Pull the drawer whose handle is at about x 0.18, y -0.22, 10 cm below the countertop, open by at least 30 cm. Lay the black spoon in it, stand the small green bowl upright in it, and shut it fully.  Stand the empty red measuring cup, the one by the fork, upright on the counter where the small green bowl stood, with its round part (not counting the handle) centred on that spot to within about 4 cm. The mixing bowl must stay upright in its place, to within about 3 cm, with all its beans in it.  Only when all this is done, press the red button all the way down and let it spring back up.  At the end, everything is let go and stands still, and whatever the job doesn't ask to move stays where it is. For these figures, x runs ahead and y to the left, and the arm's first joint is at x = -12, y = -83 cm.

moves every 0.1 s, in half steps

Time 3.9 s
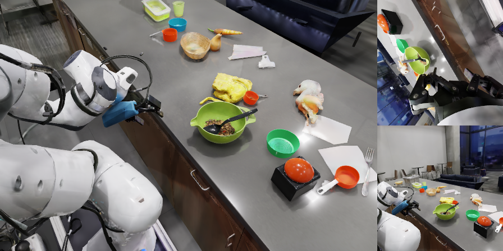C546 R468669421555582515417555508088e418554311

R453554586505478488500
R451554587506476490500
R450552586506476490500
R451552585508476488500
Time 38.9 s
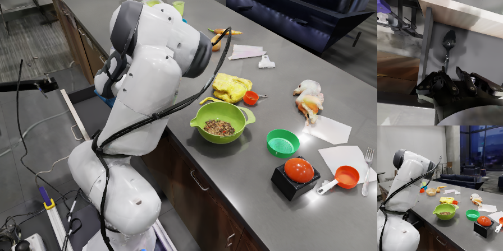C546 R431701456488599495431495572042e486566378

R557380454501486498500e471404383
R565402458501488498500e463418392
R585414462503488500510
R600416467502486501510
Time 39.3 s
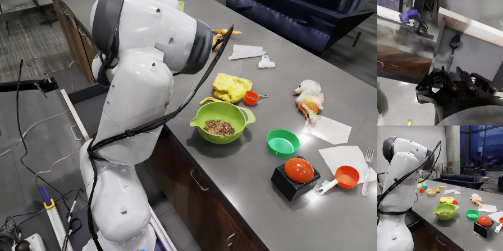C546 R439687451487599496427494568045e484555364

R615416470503486503508
R623418473503486503500
R610426479505488504500e489470414
R595434484505488504500e513486427
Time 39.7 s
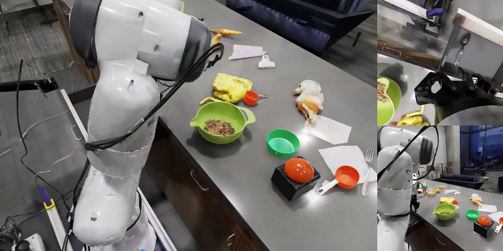C546 R460675445488599496421493561053e482548347

R579438491506490505500
R572438496505490507500
R571436500506488508500
R574432503509488511500
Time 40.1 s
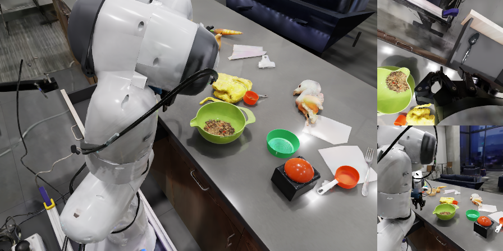C546 R472671440489599494418494557053e485547339

R577430505511488512500
R581428506511488512500
R584430506511488512500
R587432506511490512500
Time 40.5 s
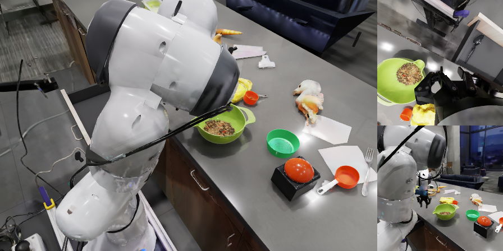C546 R485666437487599495415491551053e492549332

R588436505512490510500
R590440503511488509500
R594446501511488509500
R597450501511488509500
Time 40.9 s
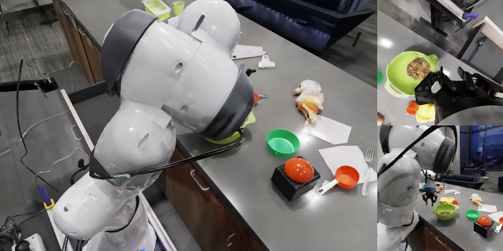C546 R498662434485599495412489546053e497552325

R599454501512490508500
R602460498510490506500
R603464496510490506500
R603468496509490508500
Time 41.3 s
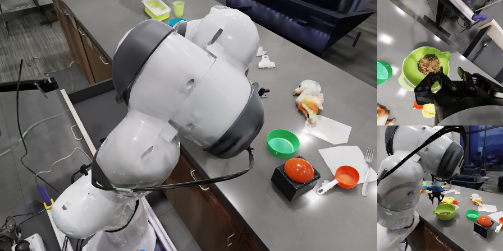C546 R512660430484599496410487541053e500554321

R603470496509490508500
R606472496509490508500
R606474496510490506500
R606476496510490506500
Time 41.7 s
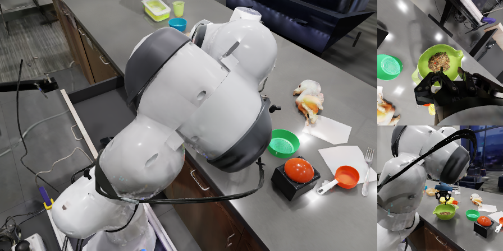C546 R526659426482598497408485536053e503557319

R606476496509488508500
R605478495509488508500
R605480498509488508500
R606482499509490508500
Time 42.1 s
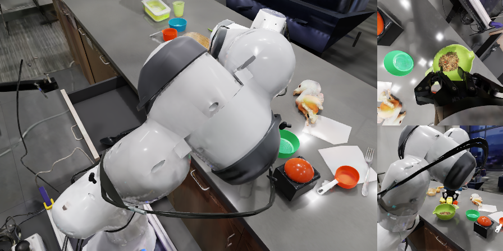C546 R540658422481598497406483530053e507559317

R605484500509490508500
R606486499509490508500
R606488499509490508500
R608490497509490508500e549544513
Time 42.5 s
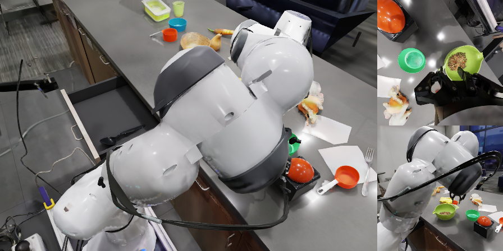C546 R554657418480598498405481525053e511563317

R608494497508488509500e551546517
R609498496508488509500
R608500497508488507500
R608508497508490507500
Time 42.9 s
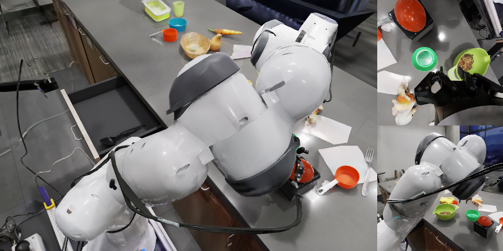C546 R568657414478598499404479518053e516567318

R609514496506490508500
R607520495508490509500
R606528496508490509500
R606534496508490509500
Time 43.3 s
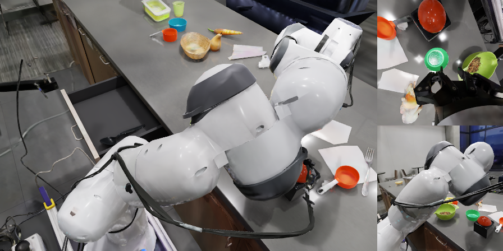C546 R582659410477597499403478512053e521573320

R600538496508490509500
R577532503506494508500
R567532505506494508500
R561532505505496507500
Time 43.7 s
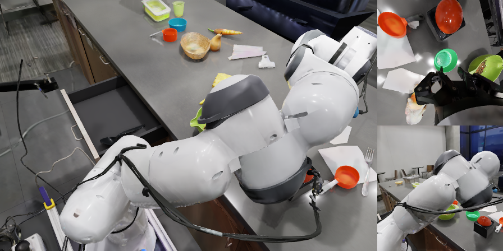C546 R592663408475597500403476507053e526580322

R560530504503496505500e530548542
R556528503503496505500e526544541
R547526503503496505500
R540522505502498507500
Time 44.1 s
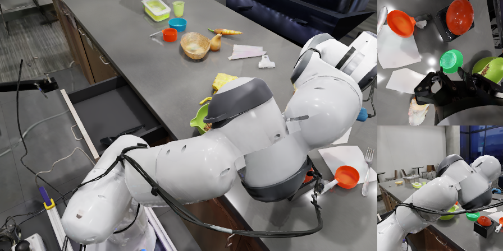C546 R598665407475597500403475505053e529583325

R534522506502500507500
R533522505
R532524506502500504500
R527522505
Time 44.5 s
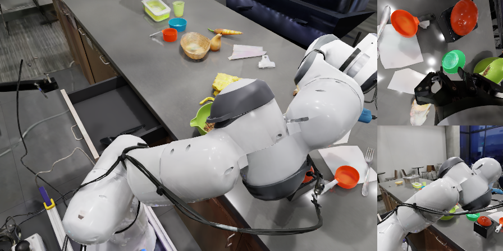C546 R600666407474597500403474504053e530585327

R525522505
R523520504502498504500
R520520504
R519518506
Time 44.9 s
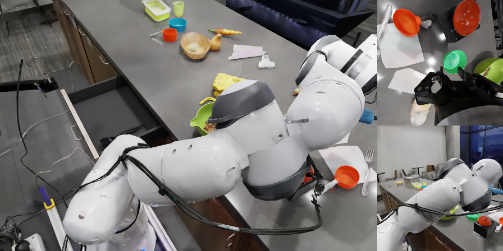C546 R601667407474597501403474503053e530586327

R516518506
R516518506
R515518505
R515518505
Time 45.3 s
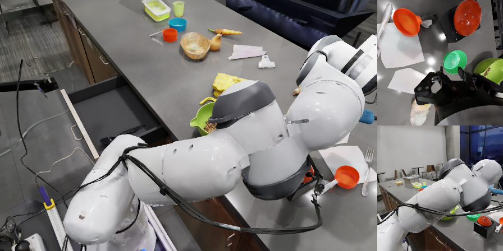C546 R602667407473596500404473502053e531587328

R515516505
R513510503
R510502501
R506496500
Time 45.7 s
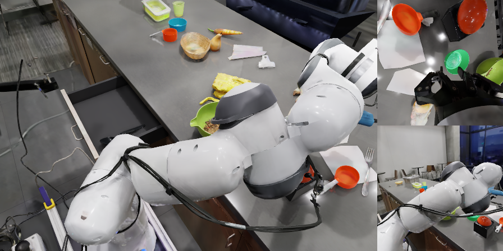C546 R603670407472596501404472503053e532590330

R504494498
R500496500
R497498500
R496498499
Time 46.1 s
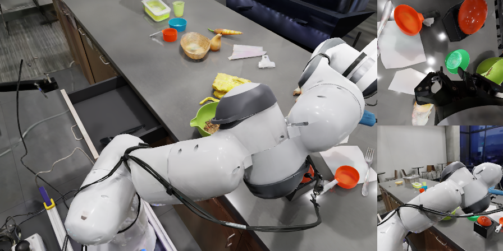C546 R604669407472596501404472503053e532590330

R496498499
R497498497
R497498497
R497498497
R497498497
R497498497
R497498497
R491528498
R484558497
R483584496
R483596498
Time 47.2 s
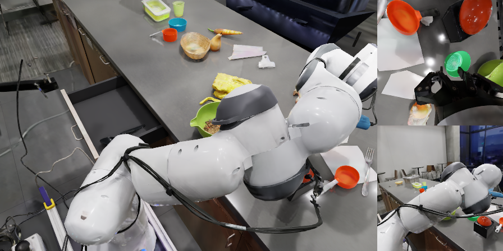C546 R601675407472596499404472502053e532591329

R483598501
R485582505504506498500
R488566508504506498500
R493542508503506497500
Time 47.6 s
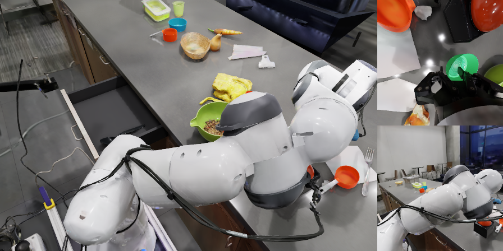C546 R599686406471596499404471501053e533593327

R501524508503506497500
R503512508503508497460
R506510508504508495460
R506510508504506495460
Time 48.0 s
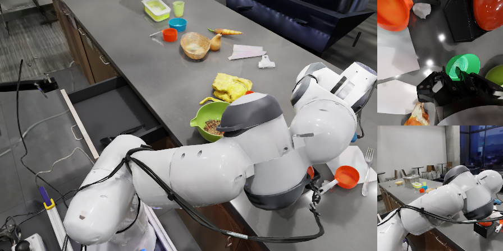C546 R598688406471596499404471501034e533594327

R505510507503506497461
R502508504501504498470
R502506504501504498481
R502504504503502500491
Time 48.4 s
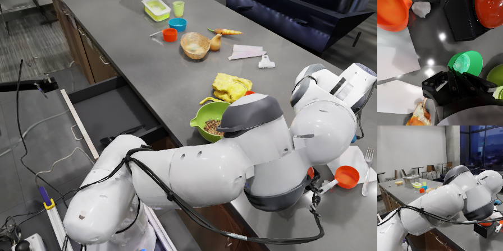C546 R599688407472596500404472503004e533594326

R500504503
R500504503e499496502
R500504503e499496504
R500504503
R500504503
R500504503
hold
R497458503
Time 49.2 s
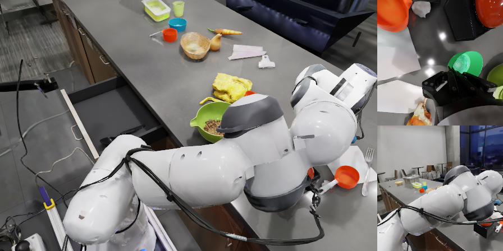C546 R599688407473596501404473504004e533593326

R497414503
R490386502
R483368501
R460354500
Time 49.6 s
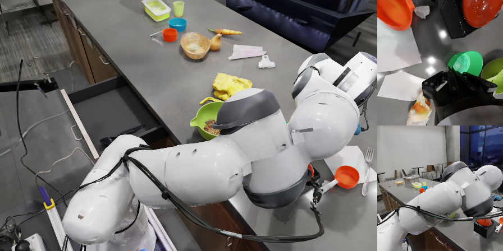C546 R599677409474597504403474503004e531589326

R441350505495498503496
R442384500493498505496
R451420492492498503496e464440506
R463456484490500505496e474458506
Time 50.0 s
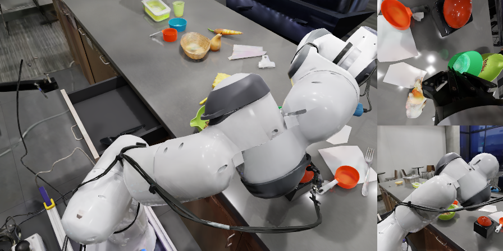C546 R594662412475597504403475503004e527581326

R473476482492500506496
R480482480495500506496
R483482483495500506496
R485478487496500505496
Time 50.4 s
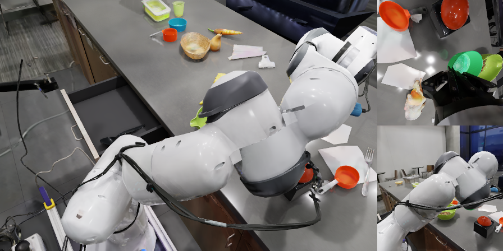C546 R593662411474597503403474503004e526580326

R486476488496500505496
R488478490
R492482491
R497490495
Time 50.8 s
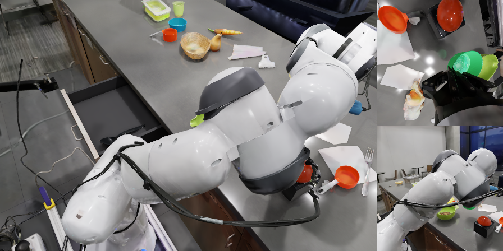C546 R591660410473596501404473504004e525578326

R500496497
hold
R502506501
R500506503
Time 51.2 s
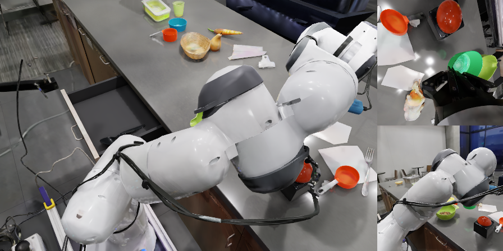C546 R591659409473596501404473504004e525577326

R499504504
R500502506
R500502506
R500502506
R500502506
R502502504
R502502504
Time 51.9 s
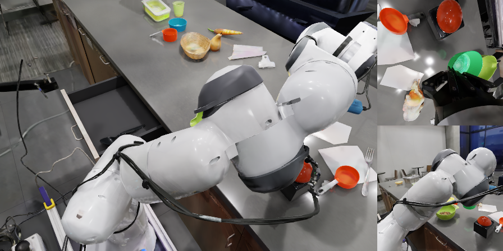C546 R591659410472596500404473503004e525577326

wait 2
R474502512
R446500523
R421498530
R407496531
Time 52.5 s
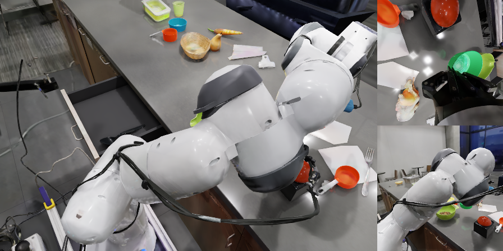C546 R584660414470595502405470501004e524577326

R401492523498504496496
R402492516497504495496
R403492512495504493496
R403494512495506493496e441434492
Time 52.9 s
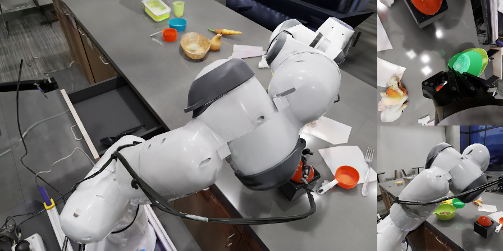C546 R570659420469595502405469500004e521572324

R403494512495506493496e440434496
R404494510494506492496
R404494510494506492496
R406496512494506492496
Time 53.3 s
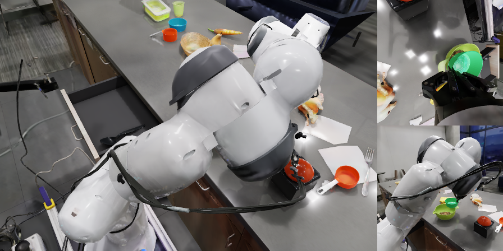C546 R556659425469595502405469500004e516566324

R406498512494506492496
R407498513494506492496
R410498513497506492496
R412498514497506492496
